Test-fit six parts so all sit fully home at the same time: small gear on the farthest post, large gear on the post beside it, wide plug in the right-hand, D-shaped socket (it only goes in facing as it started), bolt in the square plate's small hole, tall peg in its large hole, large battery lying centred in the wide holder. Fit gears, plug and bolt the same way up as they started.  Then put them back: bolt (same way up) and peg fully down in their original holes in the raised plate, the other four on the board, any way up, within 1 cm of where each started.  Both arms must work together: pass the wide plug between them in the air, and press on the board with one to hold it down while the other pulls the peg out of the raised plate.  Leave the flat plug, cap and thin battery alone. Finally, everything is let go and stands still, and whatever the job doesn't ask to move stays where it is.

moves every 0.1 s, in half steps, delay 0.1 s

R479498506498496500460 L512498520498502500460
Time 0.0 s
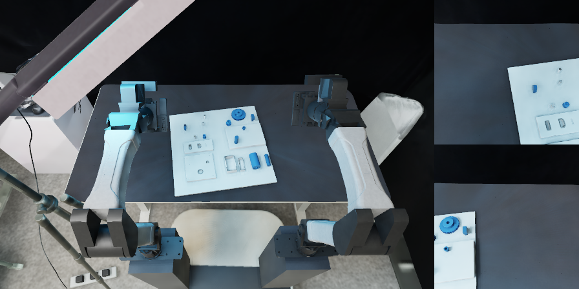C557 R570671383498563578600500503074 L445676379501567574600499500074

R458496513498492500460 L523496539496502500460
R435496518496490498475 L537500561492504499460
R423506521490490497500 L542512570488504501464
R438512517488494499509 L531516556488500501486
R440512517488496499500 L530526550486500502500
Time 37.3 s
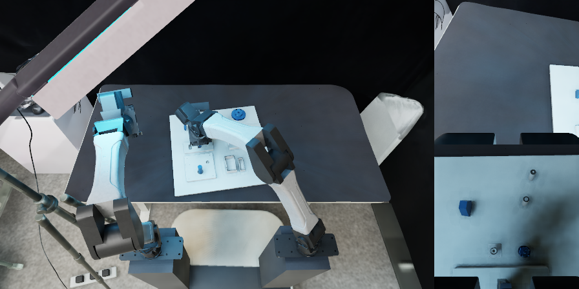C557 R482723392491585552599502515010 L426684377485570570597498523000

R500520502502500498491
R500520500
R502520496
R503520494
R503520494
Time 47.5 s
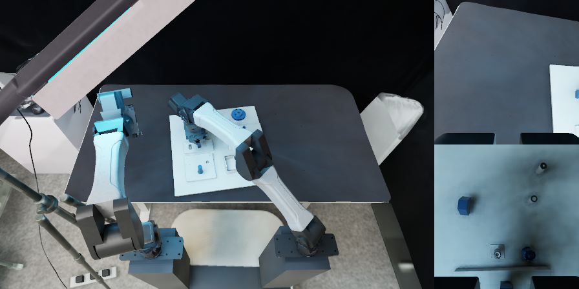C557 R480723393500594535598493517010 L426684377485570570597498523000

R498512500
R500512500500502498491
R502514498498502496491
R502516496
R502516496
R518520482497500494491
R530522469495500491491
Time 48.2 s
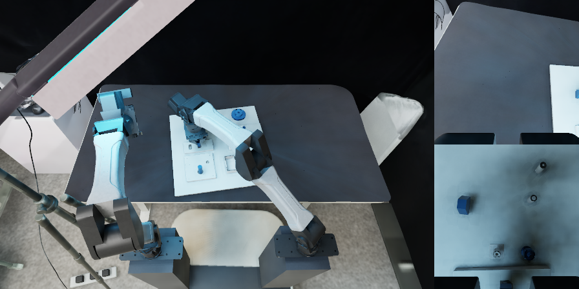C557 R481724392501594535598493517010 L426684377485570570597498523000

R535512462493500489491
R532512466499500492491
R530514465503500494491
R530516467504500497491
R530518469506500497491
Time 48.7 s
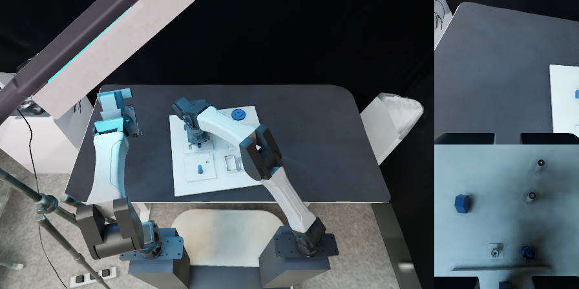C557 R481725392495591541599498516010 L426684377485570570597498523000

R521516476506500497491
R516514482507500495491
R514514484503500492491
R514514484503500494491
R514512486504500497491
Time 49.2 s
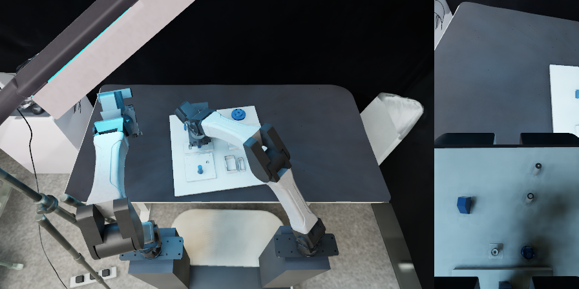C557 R481726392491587548599502516010 L426684377485570570597498523000

R511508489504500497491
R507504495505500495491
R504502498505500495491
R502500502506502497491
R502500502506502497491
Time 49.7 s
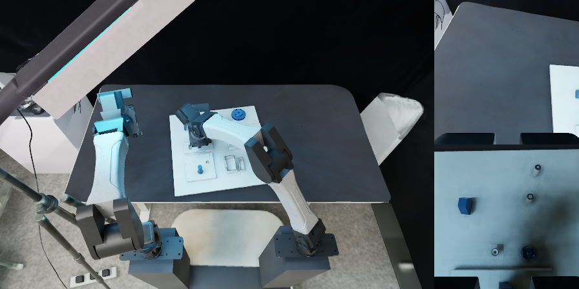C557 R481726392489586550599503516010 L426684377485570570597498523000

R502500502506502497491
hold
hold
hold
hold
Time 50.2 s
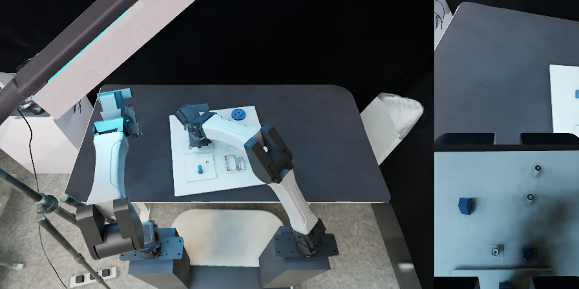C557 R481726392490585551599502516010 L426684377485570570597498523000

hold
hold
hold
hold
hold
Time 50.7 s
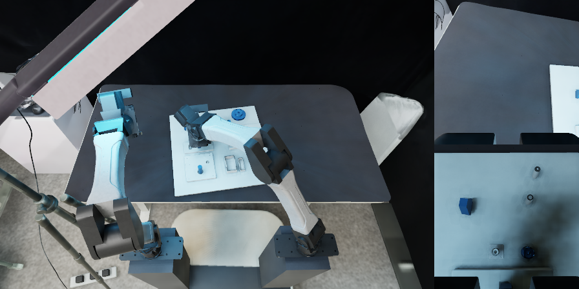C557 R481726392491584553599501516010 L426684377485570570597498523000

hold
hold
R498498500500500500521
R498496500500500500521
R496486503502500502519
R494478503
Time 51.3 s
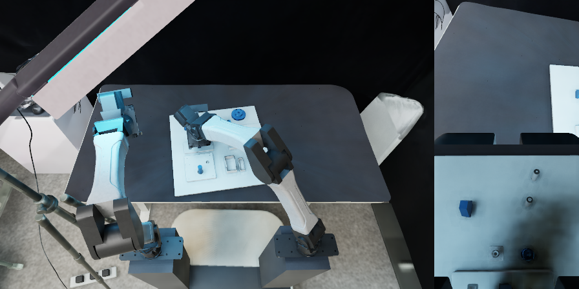C557 R481725392491584554599500516031 L426684377485570570597498523000

R489458505501498506500
R485438508503498508500
R480416512507498511518
R476400513507498511518
R485414504503498508508
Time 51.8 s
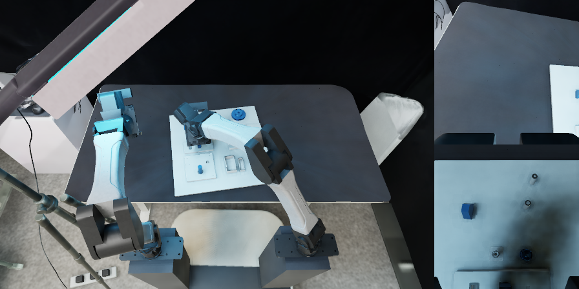C557 R481722392492584554599500515046 L426684377485570570597498523000

R494432499501498506500
R508452499
R513456506500498502500
R533456526502494504500
R553456547503492504500
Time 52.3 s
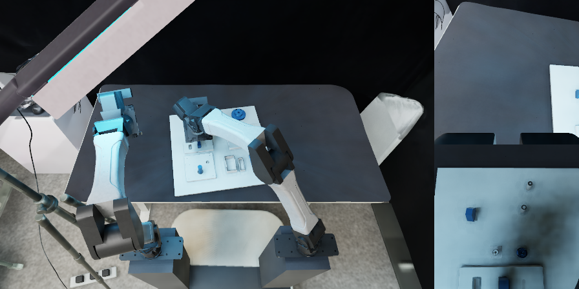C557 R482717392493584553599499516048 L426684377485570570597498523000

R562458554503490506500
R568468551502488504500
R563480544500484502500
R562484540500482502500
R542484523500484502500
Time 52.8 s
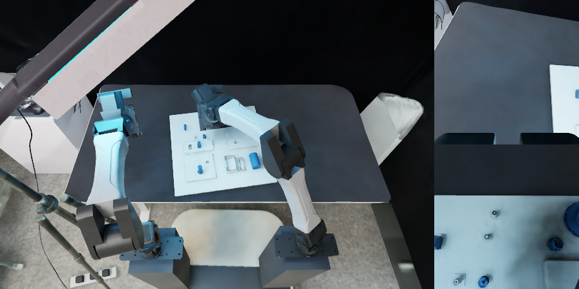C557 R495713405491582557599499517048 L426684377485570570597498523000

R541480525500484504500
R544476534502484504500
R553476543501482506500
R545478532500486504500
R545478530500484504500
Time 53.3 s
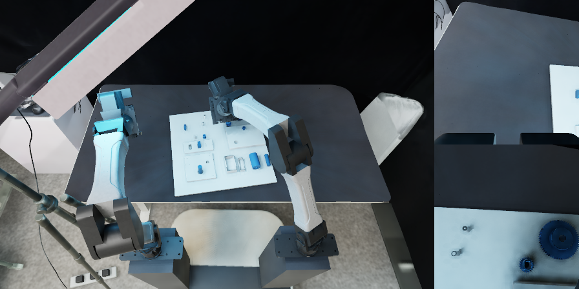C557 R505714413488581557598499521048 L426684377485570570597498523000

R544478536502482504500
R543478541503482506500
R536480535503486506500
R532486534503486504500
R523490529502486504500
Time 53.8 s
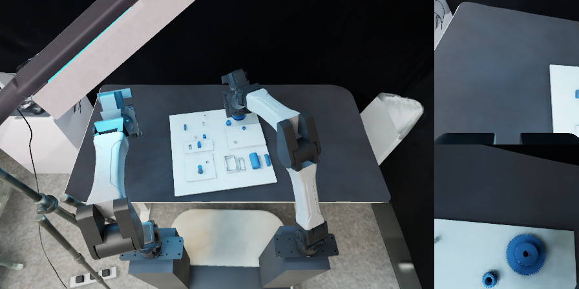C557 R518713421486580558597499525048 L426684377485570570597498523000

R517496528502484504500
R518498530501488506500
R513500528499488506500
R506510521500490504500
R498518514498490504500
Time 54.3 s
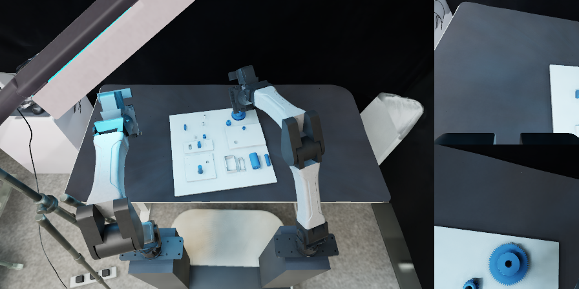C557 R524712426483579559596499529048 L426684377485570570597498523000

R497524510498490504500
R499530506496492503500
R503536504494494503500
R508544499490494501500
R507544495488494501500
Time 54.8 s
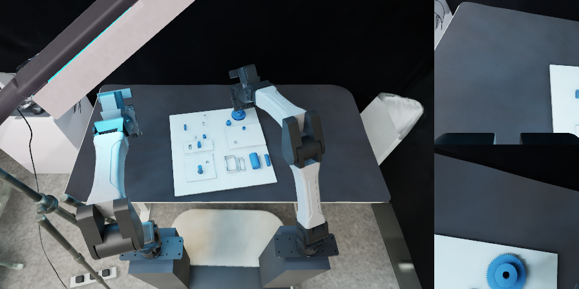C557 R524712429481576562595499531048 L426684377485570570597498523000

R503540492490494501500
R501534492490494501500
R499530492490494501500
R499528492490494501500
R499528492490496501500
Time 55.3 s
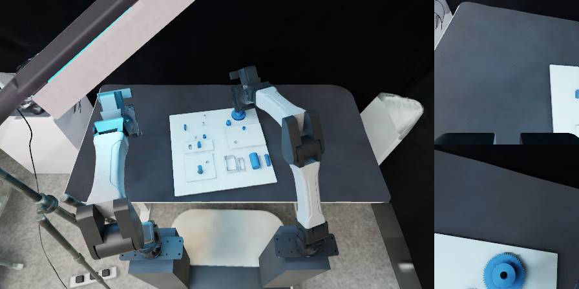C557 R525714429480577561595499532048 L426684377485570570597498523000

R501522494492496501500
R500508498
R500496502
R498492504
R498492504
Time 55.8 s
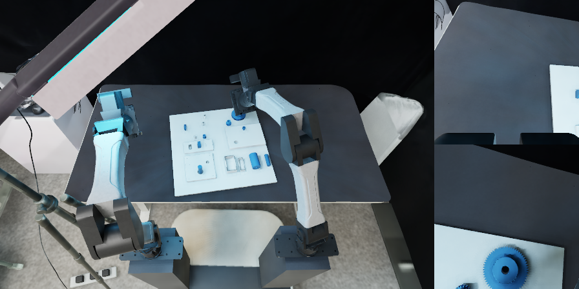C557 R525718428479580557594501534048 L426684377485570570597498523000

R498492504
R497492506
R500492504
R500494504
hold
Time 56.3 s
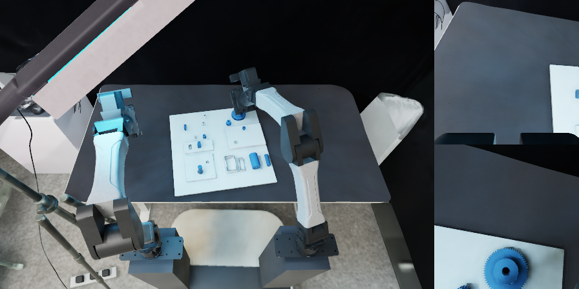C557 R525717428479579557594501534048 L426684377485570570597498523000

hold
hold
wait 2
R494502513502500500500
R491502527
R488510533
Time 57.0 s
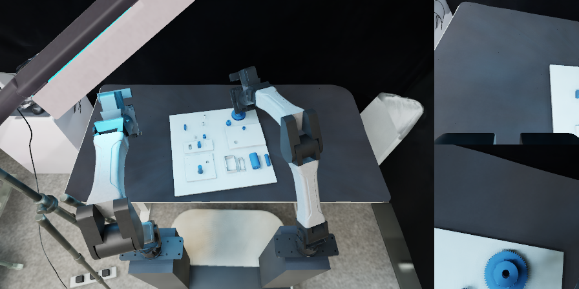C557 R524716430478579558594501534048 L426684377485570570597498523000

R488518529
R492518515
R495520507
R497520506
R495518505
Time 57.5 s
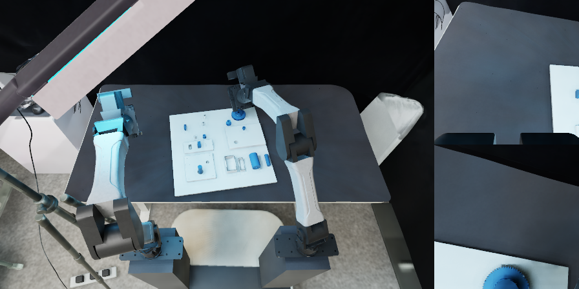C557 R523719434478579558594501534048 L426684377485570570597498523000

R495520505
R495518505
R496518502
R498522500
R498526498
